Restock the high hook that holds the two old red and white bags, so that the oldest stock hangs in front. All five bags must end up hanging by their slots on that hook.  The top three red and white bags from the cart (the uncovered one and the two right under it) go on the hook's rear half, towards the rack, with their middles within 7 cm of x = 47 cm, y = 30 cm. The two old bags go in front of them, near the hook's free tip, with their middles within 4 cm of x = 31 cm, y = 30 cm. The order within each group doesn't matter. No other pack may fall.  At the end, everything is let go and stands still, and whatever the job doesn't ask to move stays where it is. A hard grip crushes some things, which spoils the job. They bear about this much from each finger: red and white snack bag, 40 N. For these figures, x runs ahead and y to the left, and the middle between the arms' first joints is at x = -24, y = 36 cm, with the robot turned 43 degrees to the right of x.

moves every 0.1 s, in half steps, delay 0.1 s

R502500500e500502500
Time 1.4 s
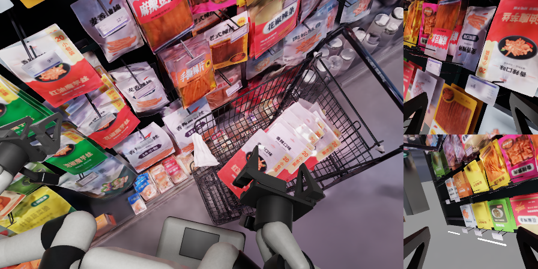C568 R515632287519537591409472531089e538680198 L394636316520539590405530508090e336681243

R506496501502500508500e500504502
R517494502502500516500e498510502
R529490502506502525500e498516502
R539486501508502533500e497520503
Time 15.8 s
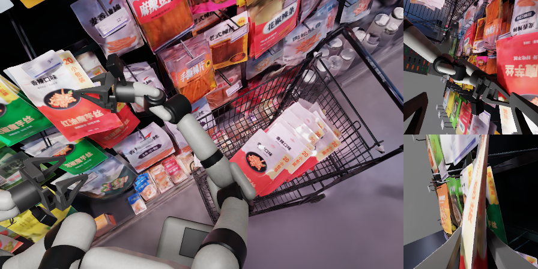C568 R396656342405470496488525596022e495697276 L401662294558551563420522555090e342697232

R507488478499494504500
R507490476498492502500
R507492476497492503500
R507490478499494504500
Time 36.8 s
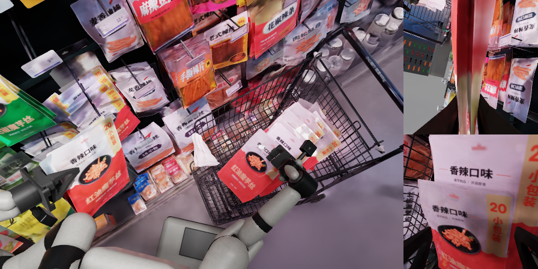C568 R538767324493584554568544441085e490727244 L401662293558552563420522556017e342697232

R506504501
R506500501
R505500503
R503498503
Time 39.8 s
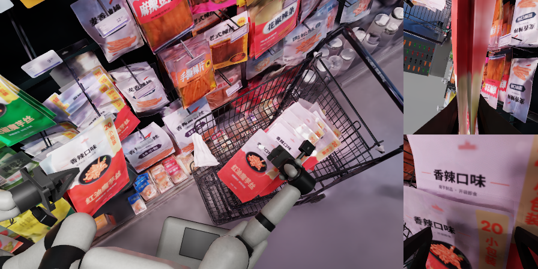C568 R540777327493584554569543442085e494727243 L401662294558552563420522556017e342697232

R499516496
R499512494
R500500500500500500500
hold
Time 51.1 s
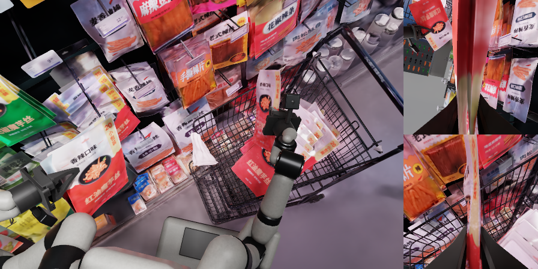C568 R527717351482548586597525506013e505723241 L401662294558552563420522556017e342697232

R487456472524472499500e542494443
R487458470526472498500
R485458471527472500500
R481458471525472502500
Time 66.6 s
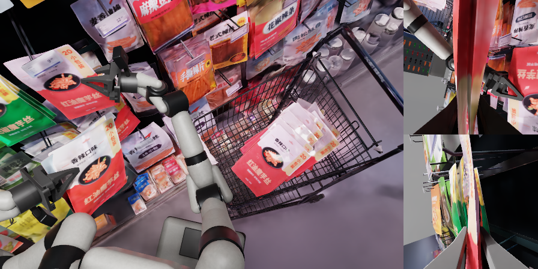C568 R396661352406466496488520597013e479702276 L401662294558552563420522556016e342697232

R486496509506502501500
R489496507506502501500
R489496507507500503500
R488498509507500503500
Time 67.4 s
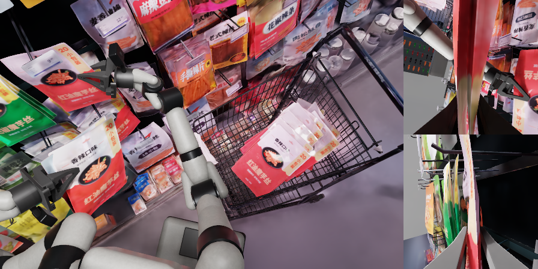C568 R392661356406466495490514599013e476699279 L401662294558552563420522556016e342697232

R492498510504502501500
R491498512507504503500
R488498511507502503500
R488498511504502501500
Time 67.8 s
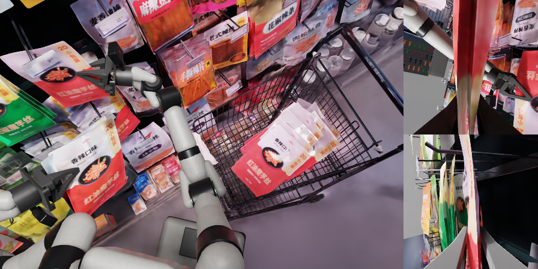C568 R391661359407465495491511599013e474697279 L401662294558552563420522556016e342697232

R489498513504502501500
R492498510
R495498505
R497500503
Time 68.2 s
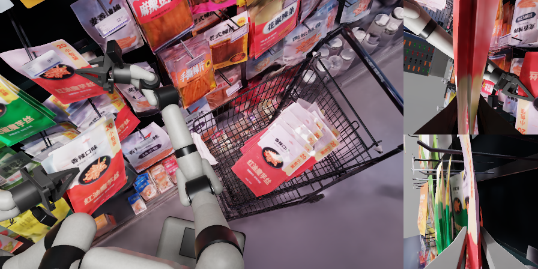C568 R390661360407464496492509599013e473696280 L401662294558552563420522556016e342697232

R496498501
R496498501
R496498501
hold
hold
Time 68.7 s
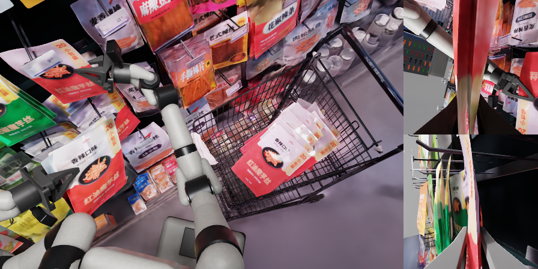C568 R390661361407464496492509599013e472695281 L401662294558552563420522556016e342697232

R500498500502500500518
R500498500502500500518
R500500498500500500513
R500506500
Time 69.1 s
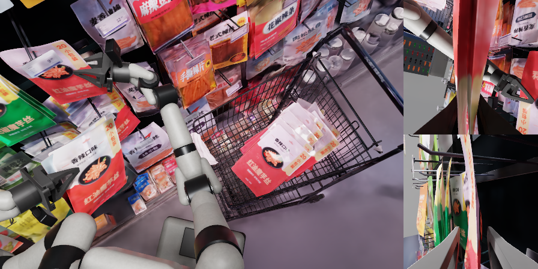C568 R390660361407464495492507599029e472695281 L401662294558552563420522556016e342697232

R500510500
R500508500
R500506500
R525506502
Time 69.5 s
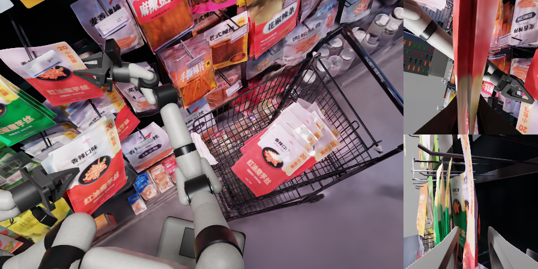C568 R390660361407464495492507599030e472695281 L401662294558552563420522556016e342697232

R552510502
R575514503
R581518504498504498500
R551514499
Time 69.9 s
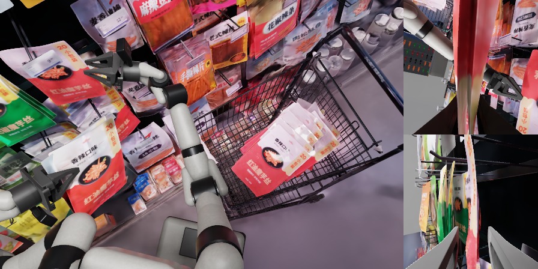C568 R399660361407465495493506600030e477697280 L401662294558552563420522556016e342697232

R549508491498506500520
R561502480498510500520
R575504479498514498512
R576512483496516499520
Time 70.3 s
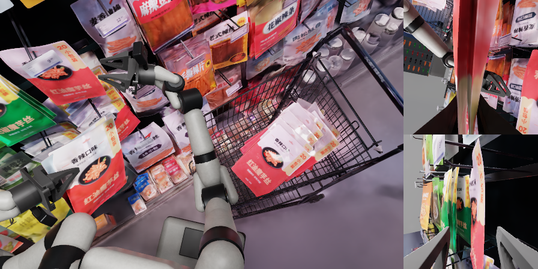C568 R410659357406465499497505600048e483703275 L401662294558552563420522556016e342697232

R576510483496516499519
R569506480496514499511
R548506487496510499500
R539508489496508501519
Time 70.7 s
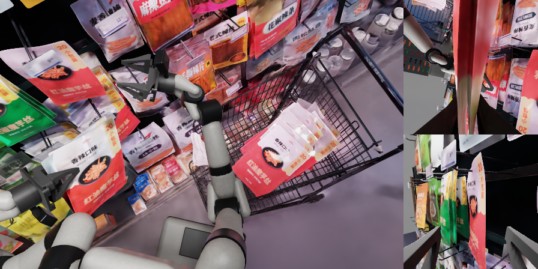C568 R422659354407465508506506600066e490709269 L401662294558552563420522556016e342697232

R536504488496508501519
R539504491498510500511
R532506495498508498500
R523506495
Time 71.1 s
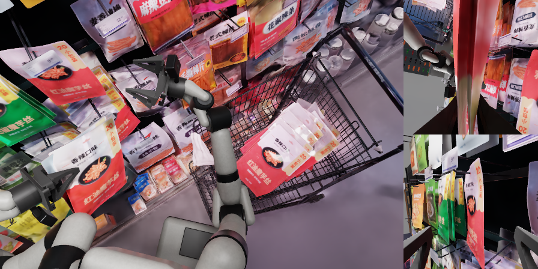C568 R429659352407465514512506599084e493713265 L401662294558552563420522556016e342697232

R521504495498504500500
R518504496
R516504496496504501500
R518502496
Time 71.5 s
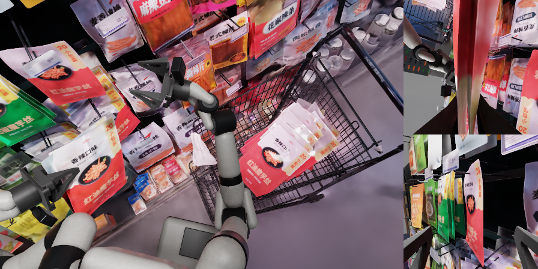C568 R433659350408465516515507599084e495714263 L401662294558552563420522556016e342697232

R517502494
R514506499498502498500
R508506500
R504504499
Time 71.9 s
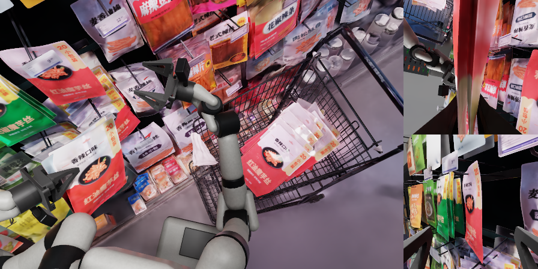C568 R435659350408465518516507598084e496715262 L401662294558552563420522556016e342697232

R504502499
R504502499
R502504502
hold
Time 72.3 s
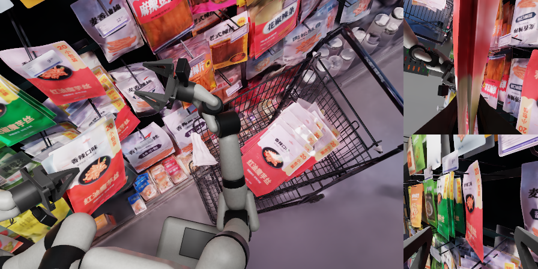C568 R436659350408466518516508598084e496715261 L401662294558552563420522556016e342697232

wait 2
R508502506498504500500e500502498
R531510526492514502500e499504496
R563520549482528502500e498508492
R597534566473540500500e498510490
R628550573466550502500e497514486
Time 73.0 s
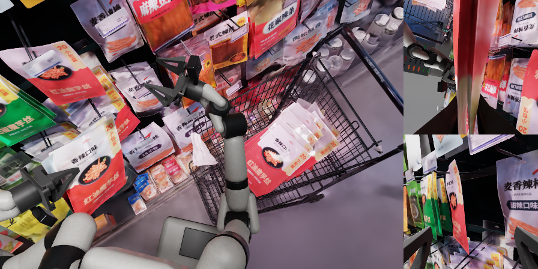C568 R445663357412468534530517594084e496716260 L401662294558552563420522556016e342697232

R658568572459558501500e496516482
R681592557453564501500e496518481
R701608534449568501500e493520477
R710626505445570502500e492520475
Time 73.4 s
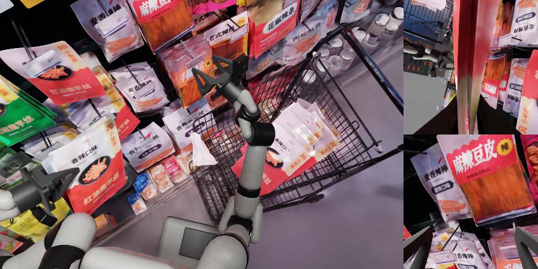C568 R481680371437487576566542562084e496719256 L401662294558552563420522556016e342697232

R713640470441570501500e492520473
R704644433441566501500e492518473
R687642402441562501500e490518474
R663636380443558501500e490516474
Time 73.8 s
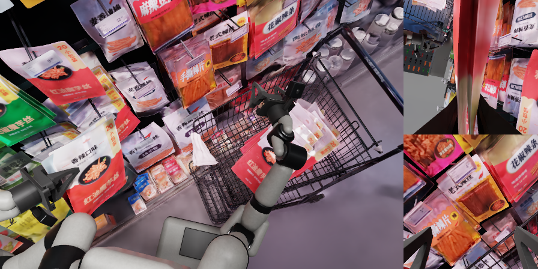C568 R521705365477520595583555509084e496722251 L401662294558552563420522556016e342697232

R634618369447552500500e488514476
R605600369453544501500e489512478
R576578384462534503500e490510484
R549554411472524502500e493506487
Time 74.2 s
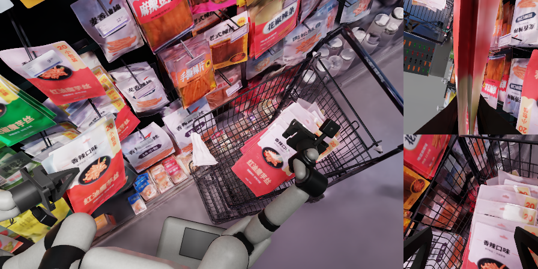C568 R552730338513556582576547456084e494725246 L401662294558552563420522556016e342697232

R525528447484514502500e494504493
R505508485e496502499
hold
R495498505
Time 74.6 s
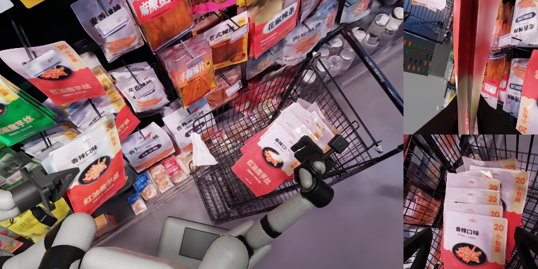C568 R560738325522567571570540441084e494726244 L401662294558552563420522556016e342697232

R495498505
R495500505
R497498503
hold
hold
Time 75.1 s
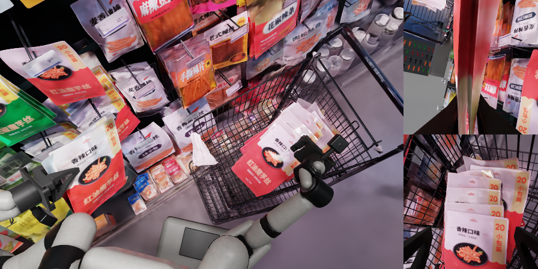C568 R559738326521567571570540441084e494726244 L401662294558552563420522556016e342697232

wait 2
R495530507493498504500
R491560512483498506500
R491564512481498506500
R498558509482500502500
R499560513480500503500
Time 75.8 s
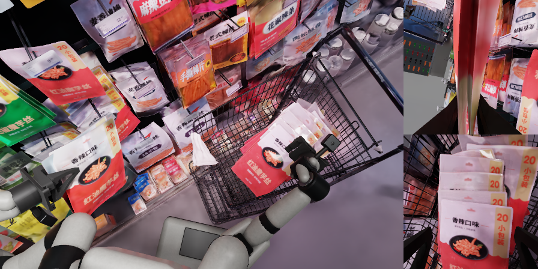C568 R556748327516574565569539439084e494726245 L401662294558552563420522556016e342697232

R495554513482498504500e498488527
R505548505484500502500e498488525
R498542509488498503500
R494544508489498505500
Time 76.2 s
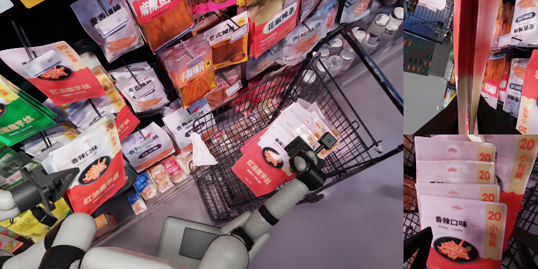C568 R557759328516582555568531434084e494724249 L401662294558552563420522556016e342697232

R499526504492498502500
R507518503494500499500
R507516503494500499500
R504520501
